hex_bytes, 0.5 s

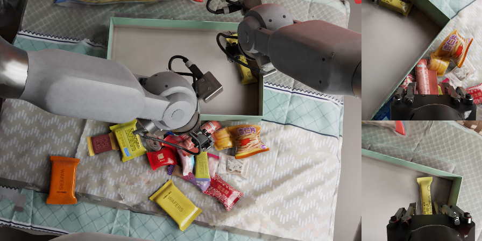R 136 1145 422, -6 98 20, 96 0 27, 34. L 46 1134 227, 24 97 -2, 59 -16 -79, 49. Camera 1170, 0 97 23, 100 0 0

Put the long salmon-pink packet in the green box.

8047FD5D38007FD7FD9937FE7F78978087EE7FA80E
